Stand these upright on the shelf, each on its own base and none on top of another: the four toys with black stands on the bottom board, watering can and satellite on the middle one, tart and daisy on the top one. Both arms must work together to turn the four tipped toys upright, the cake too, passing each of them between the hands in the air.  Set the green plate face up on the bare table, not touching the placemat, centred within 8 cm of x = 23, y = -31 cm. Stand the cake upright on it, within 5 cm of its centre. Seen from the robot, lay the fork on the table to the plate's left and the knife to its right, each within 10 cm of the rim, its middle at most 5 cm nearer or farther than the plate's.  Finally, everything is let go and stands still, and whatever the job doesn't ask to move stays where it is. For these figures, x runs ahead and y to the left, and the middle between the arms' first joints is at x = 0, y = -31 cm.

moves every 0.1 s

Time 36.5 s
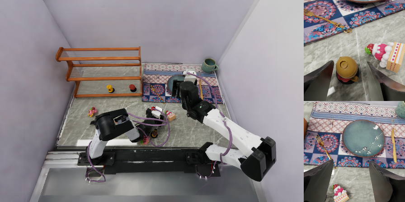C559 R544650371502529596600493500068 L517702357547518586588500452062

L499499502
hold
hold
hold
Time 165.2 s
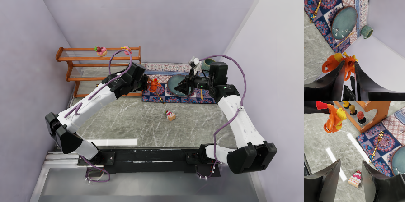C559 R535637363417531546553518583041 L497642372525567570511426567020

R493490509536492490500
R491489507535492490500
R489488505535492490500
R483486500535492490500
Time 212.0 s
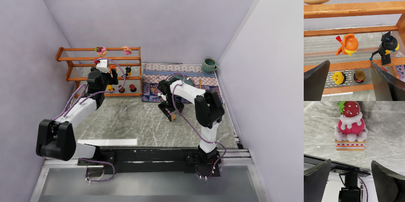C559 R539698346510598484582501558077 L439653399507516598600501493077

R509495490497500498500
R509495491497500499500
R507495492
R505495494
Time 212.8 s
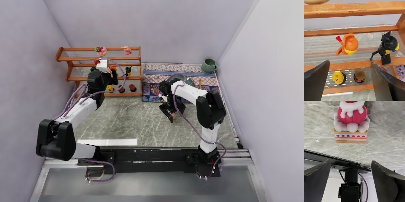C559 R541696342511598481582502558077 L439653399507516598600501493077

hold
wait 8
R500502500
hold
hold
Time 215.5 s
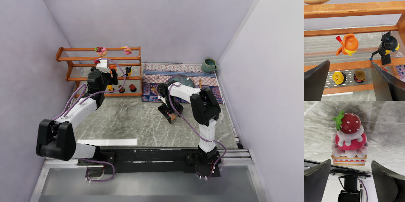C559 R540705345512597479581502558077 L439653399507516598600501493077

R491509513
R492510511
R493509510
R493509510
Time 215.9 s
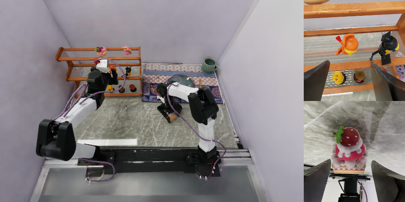C559 R539707347511597480581502558077 L439653399507516598600501493077

R492508510
R493507509
R494504507
R495502506
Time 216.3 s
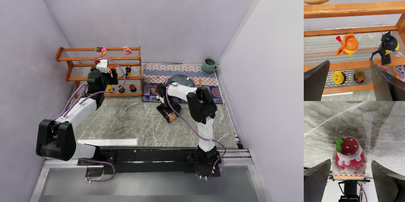C559 R538709348511597480581502558077 L439653399507516598600501493077

R495501505
R496501505
R496501505
R496501504
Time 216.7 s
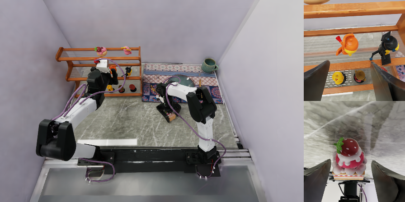C559 R537709349511598481581502558077 L439653399507516598600501493077

R497501502
hold
hold
hold
hold
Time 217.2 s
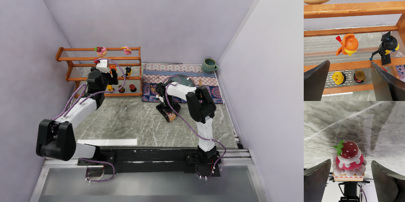C559 R537710349511598481582502558077 L439653399507516598600501493077

R500500500500501500460
R501500500500501500460
R500500500500501500460
R500500500500500500460
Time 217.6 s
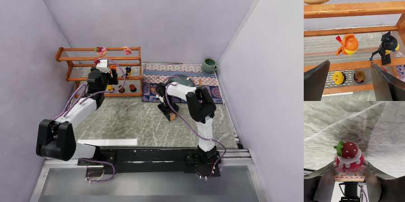C559 R537710349510598481582502557050 L439653399507516598600501493077

R500499499500500500460
R501499499500500500460
R501492499 L505500494500504499477
R501485499 L511501488500508497477
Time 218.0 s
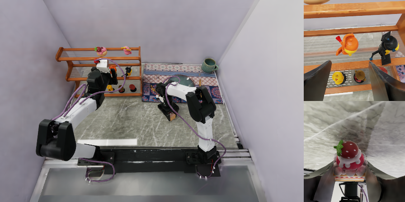C559 R537709349510598481582502557050 L440653399507516598600501492063

R500472499 L520503477500515495484
R500460498500499501490 L529501468501521493500
R501462496 L526495472502518493500
R500462492500497504490 L530492471503520492500
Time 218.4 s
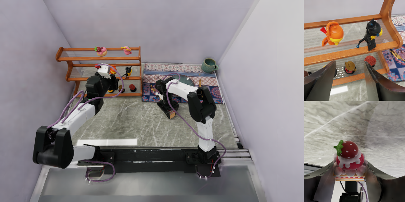C559 R536704351510598482582502557050 L446656392523517596597496477054

R498463490501495508490 L532494469502522491500
R498468491501495508490 L527498473501519493500
R492472492503492514490 L529498470501521492500
R488476492503489518490 L532496468501523492500
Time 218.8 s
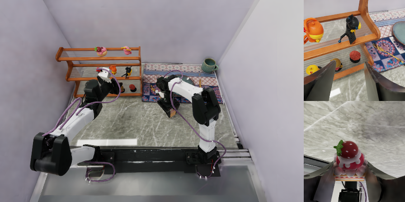C559 R534697350503599484580507560050 L454656384540515590591490461054

R489482492503489516490 L528498472501519493500
R487484492504488519490 L530497469501521492500
R484487493505487521490 L532497466501522491500
R486489493504488518490 L527498470501519493500
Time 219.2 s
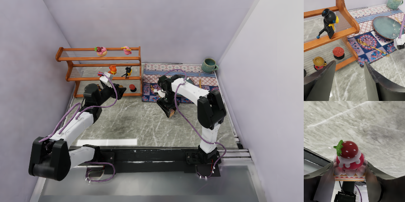C559 R531694348490599486573516567050 L461657376557512581582484445054

R483487495505487521490 L530497467501521492500
R481486496506486523490 L532496465501523492500
R484489495505488520490 L527497470501520493500
R482487494506487522490 L529498466501521493500
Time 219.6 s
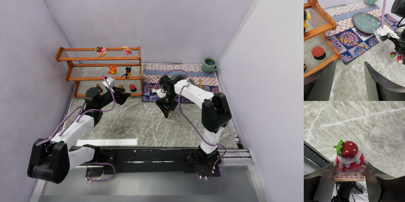C559 R528692347478597488564524573050 L468658369570509571571480433054

R480486496507486524490 L530497464501523492500
R483488496506488521490 L526498468501519493500
R482485497507488523490 L527498466501521492500
R480484497508487524490 L529498464500522492500
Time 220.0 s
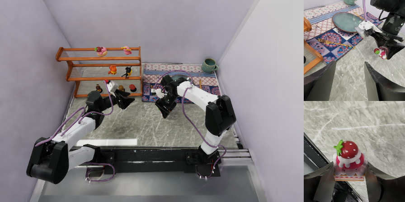C559 R523689345462592488551532580050 L477657360583502556554476420054

R483486497506489521490 L524500470500519493500
R481484497507488523490 L526502467499520493500
R479483497508487525490 L526503466499521493500
R483486496507488522490 L522503470499518494500
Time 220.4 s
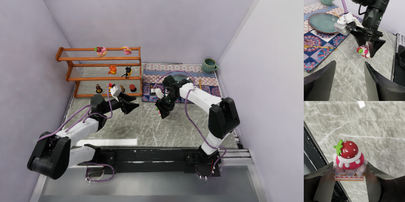C559 R519687344449585487538536585050 L485658351592497539536473411054

R481482496508487525490 L519501473499517494500
R479480497508486527490 L515499477500514495500
R477480495509484530490 L511499482500510496500
R475478494509483532490 L507501487499507498500
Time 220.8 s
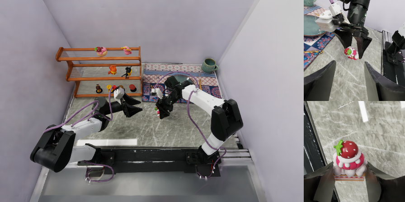C559 R516685343438577485525538589050 L489658346596492527524472407054

R474476494510482533490 L502502492498503499500
R474475494510483533490 L501503496498502500500
R479477495509486527490 L500505496497501500500
R482478495509488525490 L500505497497501500500
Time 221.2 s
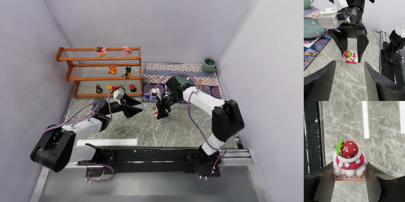C559 R510683342423561479504538593050 L490657344596491525521473406054

R484478495508489523490 L500506497497501500500
R486479495508490522490 L501504498
R486479495507490522490 L501502499
R490482496507492518490
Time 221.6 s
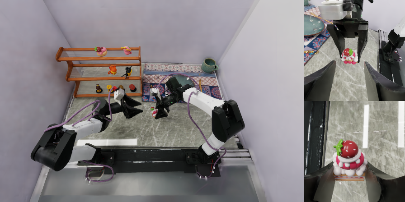C559 R507680341418551475493534594050 L490658343597491524521471407054

R490482495507492518490
R490482495506491518490
R492483495506492516490
R494484496505494514490
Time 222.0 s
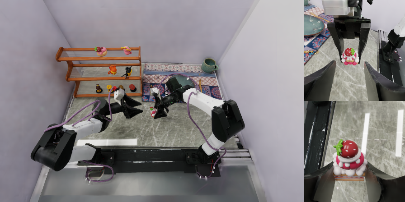C559 R505679341415545473486531594050 L490658343597491524521471407054

R496487496504495511490
R497488496503496510490
R498489496503497509490
R498490496503497508490
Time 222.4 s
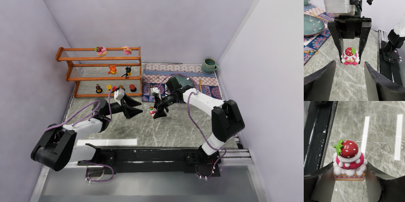C559 R504678341414542472484530594050 L490658343597491524521471407054

R499490497503497507490
R498490498503498506490
R499493499502499504490
R499497499
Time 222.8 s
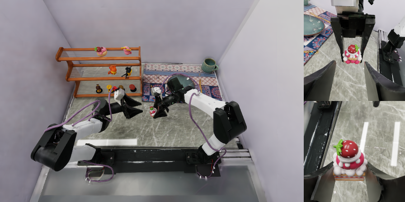C559 R504675340412537471480525595050 L490658343597491524520471407054

hold
R500502500
R501503500
R501503500
R501503500
R501503500
R501502500
R501502500
R501502500
R501502500 L506501501
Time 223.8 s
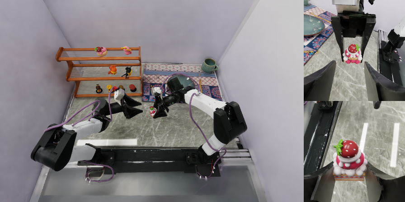C559 R504675340411537471480525595050 L490658343597491524520471407054

R501502500 L512502501
R501502500 L521504501499498500500
R501502500 L523503504500497500500
R500502500 L523500507502496500500
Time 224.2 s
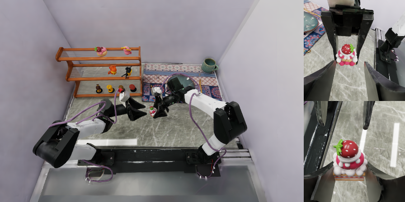C559 R504675340411537471480525595050 L497662341597494522518467407054

R500502499 L515496511503495499500
R500502500 L513493513504495499500
R500502500 L511491513505495498500
L512490511505497498500
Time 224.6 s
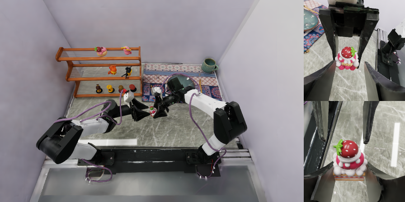C559 R504675340411537471480526595050 L501664342597495524521466408054

L512490510505497498500
L510489510505498498500
L510489510506498498500
L510489510506498498500
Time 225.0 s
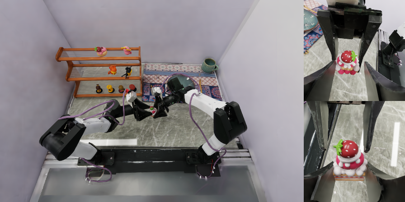C559 R504675340412537472480526595050 L503664342597495525521465409054

L509490509506498498500
L507488508506498498500
L504487508506498498500
L503487508506498498500
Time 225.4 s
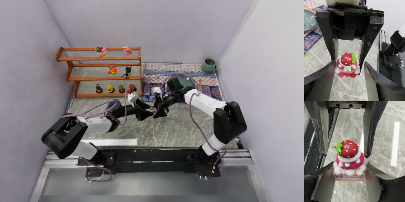C559 R504675340412537472481526595050 L505665343597495525522466409054

L502487507505499498500
L502487506505499498500
L502489505504499498500
L501493503503500499500
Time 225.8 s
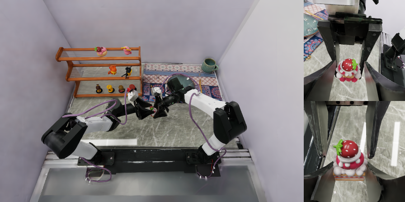C559 R504675340412537472481526595050 L505663344596493526523469408054

L500497501
hold
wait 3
L500501500
L499501501
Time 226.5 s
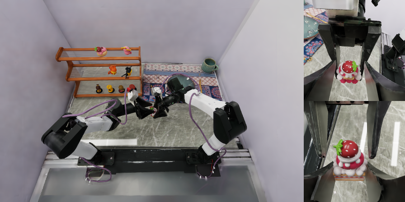C559 R504675340412537472481526595050 L505662344596492526523470407054

L500501501500500500460
L500501501500500500460
L500501502499500500460
L500501500499501500475
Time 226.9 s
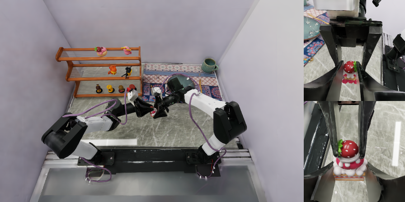C559 R504675340412537471481527594050 L505662345596492527523471407025

L500501500499501500476
L500501500499501500476
hold
hold
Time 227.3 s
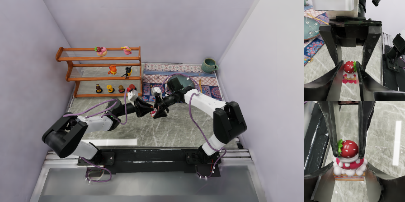C559 R504676340412538472481527594050 L505662345596492526523471407024

hold
hold
R500499501501499501528
R500499501501499501528
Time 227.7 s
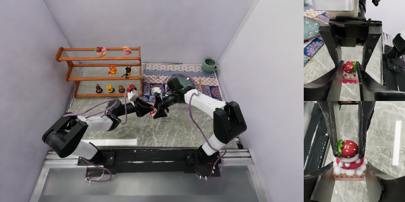C559 R504676340412538472481527594062 L505662345596492525522471407023

R499499501501499501526
L500500500499499500479
R500498499 L500500501500499500479
R500498499 L500500501500499500479
R500498499
R503495501
R506492503
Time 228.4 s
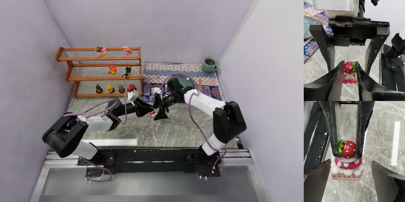C559 R504676340412538471480526595077 L506662345597492525522470407022

R514484506
R520478510
R528475511500500499500 L494497504500497500490
R533474509 L489495507500496500490
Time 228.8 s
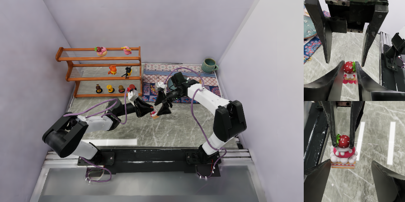C559 R509669346411538474482522596077 L505662345596493525522469407022

R534486506503500495500 L477490514500491500490
R533498504507501492500 L466484519501488499490
R524505497506501492500 L471485514501490499490
R522509500509501490500 L470489513500490500490
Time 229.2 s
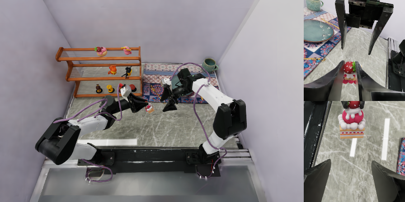C559 R517667350412543478484517597077 L497656351593490535531472409022

R522509502512502490500 L469495512498490501490
R525511505514504489500 L462495517497488501490
R521509503511504490500 L470496512497490501490
R521510506512504490500 L472496510497491501490
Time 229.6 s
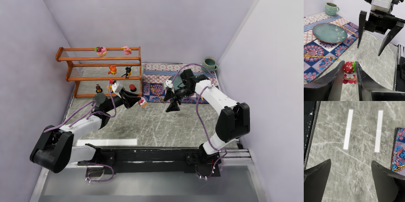C559 R521669351415551484486509599077 L487653357588490547543472414022

R520511509514504490500 L471496511497491501490
R524514511516504489500 L464492516497489501490
R520511509514504491500 L470492513498491500490
R524511514517504489460 L475489511499493500490
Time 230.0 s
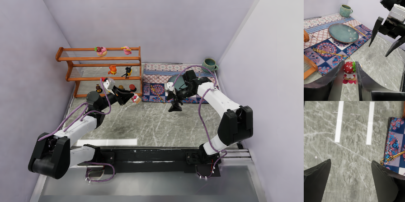C559 R526673353419558492489499599071 L476651363581492558553470421022

R527514517520505487460 L478489510500494500490
R533518520524507485460 L482491508500495500490
R536519522526507484486 L490492503
R536517525528508483491 L498495498
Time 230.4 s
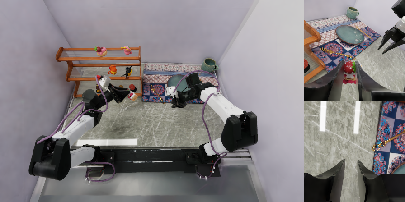C559 R533678356426567506492482598025 L471650365578493562558470424022

R536515528529508483500 L500495497
R536516529529508483500 L501495497
R537514530530508483500 L500494497
R538513532530508483500 L500494498
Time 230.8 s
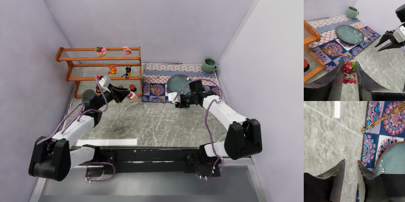C559 R542685361437573525492462592025 L471649365578493562558470424022

R538511532531508483500 L500496499
R538509533531509483500
R538507533532509483500
R537504534532509484500
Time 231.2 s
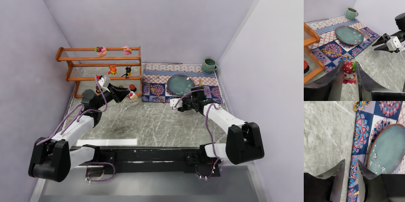C559 R551693366449574544489443582025 L471648365578492562557470424022

R536501533531509484500
R529495529527507488500
R526492527524507489500
R523493524522507490500
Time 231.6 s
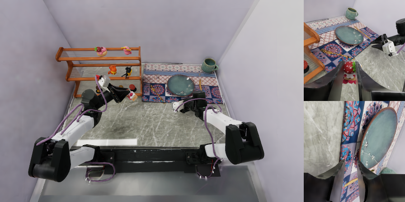C559 R557695372458568561485429569025 L471648365578492562557470424022

R523497520519507491500
R521500516516506492500
R520498514514506493500
R518495513513506494500
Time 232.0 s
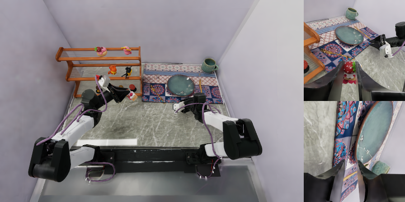C559 R561697376463563568482423561025 L471648365578492562557470424022

R517495511512506494500
R517497510512506494500
R517498509511506495500
R514498506509506496500
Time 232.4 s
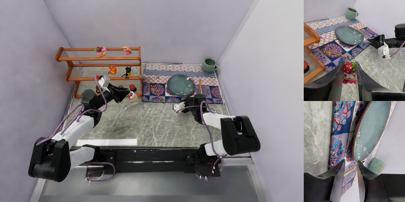C559 R563698378466559573480420556025 L471648365578492562557470424022

R512495505507505497500
R510493504506505498500
R510494503505505498500
R510496502504505498500
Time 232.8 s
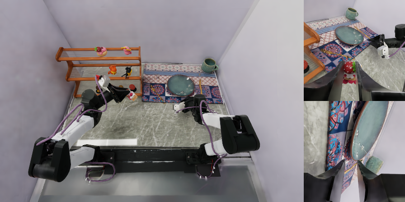C559 R564697379467557575479418554025 L471648365578492562557470424022

R510496501503505498500
R508498501503504499500
R506498500502503499500
R503498500
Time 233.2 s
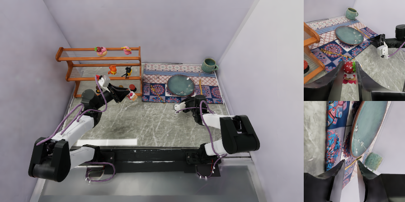C559 R566697379470556577480417553025 L471648365578492562557470424022

R501498500
R500498500
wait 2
R502499504500501501500
R504499507
